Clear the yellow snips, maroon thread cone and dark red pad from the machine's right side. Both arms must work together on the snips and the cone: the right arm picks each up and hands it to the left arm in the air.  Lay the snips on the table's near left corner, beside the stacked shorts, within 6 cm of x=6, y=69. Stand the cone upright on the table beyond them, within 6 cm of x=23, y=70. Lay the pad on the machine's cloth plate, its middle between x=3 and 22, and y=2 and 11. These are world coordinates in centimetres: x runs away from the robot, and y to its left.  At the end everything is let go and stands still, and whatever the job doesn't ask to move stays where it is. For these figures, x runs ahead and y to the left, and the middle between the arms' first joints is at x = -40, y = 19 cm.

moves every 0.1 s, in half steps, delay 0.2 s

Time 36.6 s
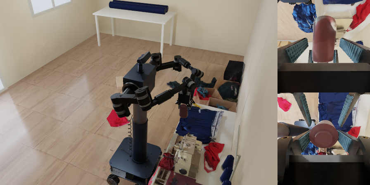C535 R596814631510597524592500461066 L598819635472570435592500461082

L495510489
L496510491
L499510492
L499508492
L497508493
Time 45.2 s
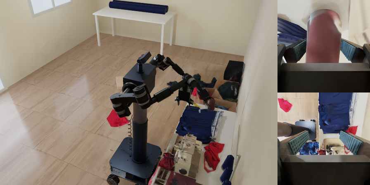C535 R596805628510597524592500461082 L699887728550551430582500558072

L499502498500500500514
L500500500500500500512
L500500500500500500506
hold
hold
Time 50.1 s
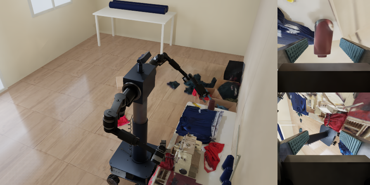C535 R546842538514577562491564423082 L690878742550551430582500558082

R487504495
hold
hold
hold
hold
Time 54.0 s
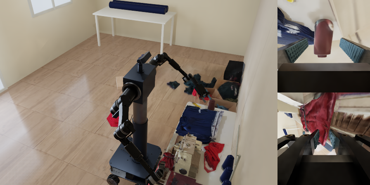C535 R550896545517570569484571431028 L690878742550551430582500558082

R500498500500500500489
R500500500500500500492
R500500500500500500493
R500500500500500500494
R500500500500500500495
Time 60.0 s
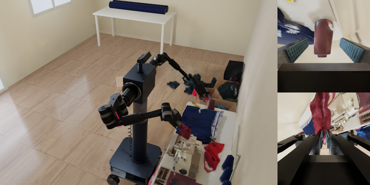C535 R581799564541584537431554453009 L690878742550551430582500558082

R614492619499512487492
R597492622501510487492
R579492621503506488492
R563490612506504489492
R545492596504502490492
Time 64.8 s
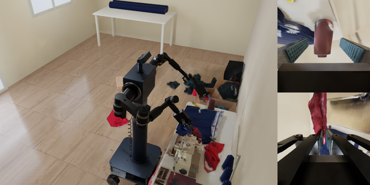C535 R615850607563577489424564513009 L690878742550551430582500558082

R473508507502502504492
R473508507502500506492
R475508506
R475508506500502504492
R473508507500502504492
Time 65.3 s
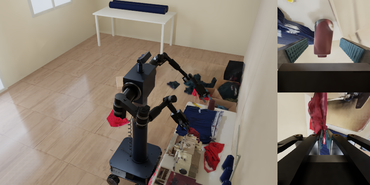C535 R608853609560579489422561514009 L690878742550551430582500558082

R473508507500500504492
R473510507502500506492
R475512506502502506492
R475512506501502506492
R475514506501502508492
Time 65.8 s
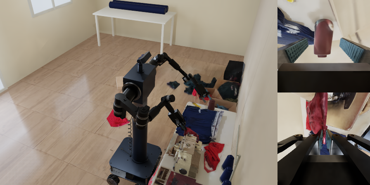C535 R601855611556582489419557516009 L690878742550551430582500558082

R475514506502504510492
R476514504501504508492
R476514504501502508492
R486508504
R488510503502502504492
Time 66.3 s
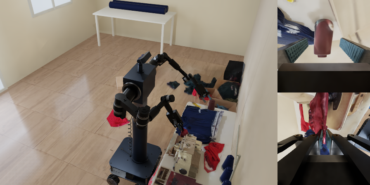C535 R595859612550586488416551519009 L690878742550551430582500558082

R484514503502504506492
R486512502501502506492
R489512500501502506492
R489514500503504507492
R489514500503504507492
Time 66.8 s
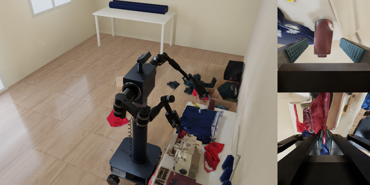C535 R591861613545588488414547521009 L690878742550551430582500558082

R494508501
R494508501500502504492
R494510501501502506492
R494512501
R493510499502502504492
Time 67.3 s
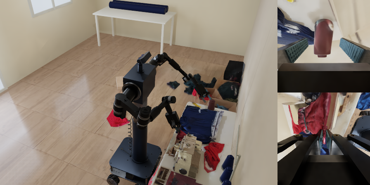C535 R589864613540591489412542524009 L690878742550551430582500558082

R494508501
R496508500502502504492
R496508500
R497506499
R497506499501500502492
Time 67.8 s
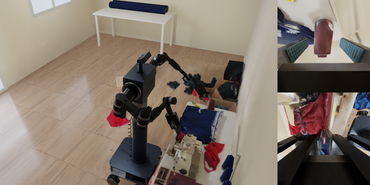C535 R588867613537592489411539526009 L690878742550551430582500558082

R497506499
R497506499501502502492
R498506501
R498504501501500502492
R497504499
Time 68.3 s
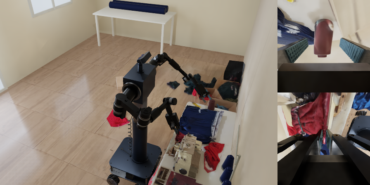C535 R587868612536593489411537526009 L690878742550551430582500558082

R497504499
R498504501499500503492
R499504498
R497504499
R497506499501502502492
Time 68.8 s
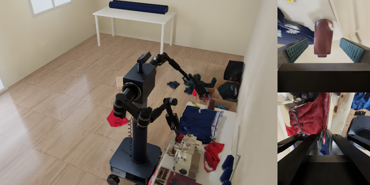C535 R587869612534593489411536527009 L690878742550551430582500558082

R498506501
R498504501
hold
hold
hold
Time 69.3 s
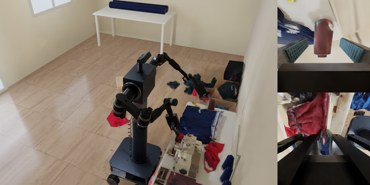C535 R587870612534594489411535527009 L690878742550551430582500558083

hold
R499500498501500502524
R499500498501500502524
R500500500500500500521
R500500500500500500506
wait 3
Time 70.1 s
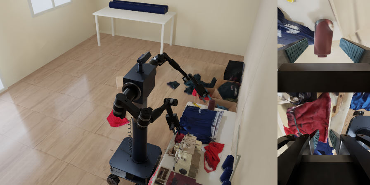C535 R586870612533594490410534528030 L690878742550551430582500558083

R493490505500496500500
R487482505500494500500
R485478506500494500500
R485476506500494500500
R491486504
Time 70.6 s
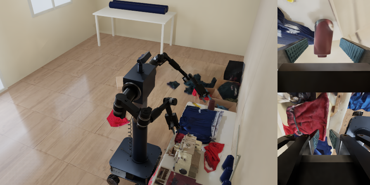C535 R584868614533594491409534525030 L690878742550551430582500558083

R493486503500496500540
R489480505500494500540
R489474505500492500540
R489474505500492500525
R493484503500496500514
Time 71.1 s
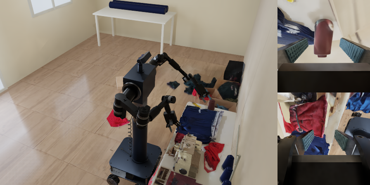C535 R581863615533594493408534520065 L690878742550551430582500558083

R494484502500498500506
R494476502500496500500
R494472502
R494472502499496498500
R496484502
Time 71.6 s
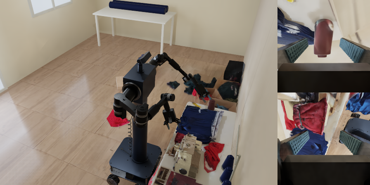C535 R579858616533594494407534517082 L690878742550551430582500558083

R498496501
hold
hold
hold
hold
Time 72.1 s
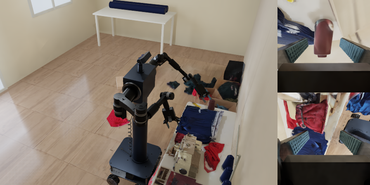C535 R579855616534594494407534515082 L690878742550551430582500558083

hold
hold
hold
hold
hold
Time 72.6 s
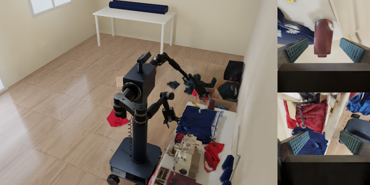C535 R578855616534594494407534515082 L690878742550551430582500558083

hold
hold
hold
hold
hold
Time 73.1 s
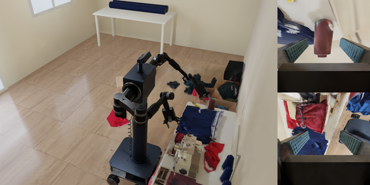C535 R578855616534594494407534515082 L690878742550551430582500558083

done
